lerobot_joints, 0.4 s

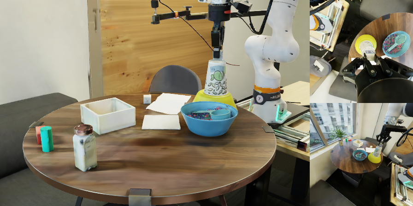R joints -4 -20 10 -123 3 102 65, 445 58 209, -3 0 -100, 87 50 -3, 31. Camera 1388 808 431, -62 -71 -32, -75 66 0
{"j1.pos": -4.2, "j2.pos": -19.9, "j3.pos": 10.4, "j4.pos": -122.7, "j5.pos": 2.6, "j6.pos": 102.1, "j7.pos": 64.6, "grip.pos": 35}

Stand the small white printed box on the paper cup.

{"j1.pos": -4.2, "j2.pos": -20.6, "j3.pos": 10.3, "j4.pos": -124.4, "j5.pos": 2.5, "j6.pos": 104.4, "j7.pos": 63.9, "grip.pos": 62}
